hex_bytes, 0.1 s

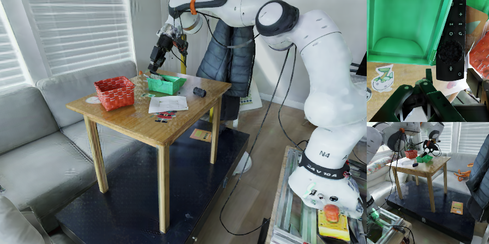R -149 285 963, -45 78 -44, -13 -55 -83, 50. Camera 369, 0 52 86, 100 0 0

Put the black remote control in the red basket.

7E67F57F77DF7F38036C6
